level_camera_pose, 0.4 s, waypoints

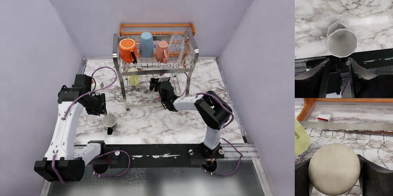R 58 734 549, -24 16 96, 97 10 23, 67. L -236 661 288, 17 94 29, 98 -18 2, 35. Camera 855, 0 87 49, 100 0 0
R515683387476516596597510523067 L441665322517594529598482502035

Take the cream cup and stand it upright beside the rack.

R511669362470499596578558524027 L458655323560570539573432510035
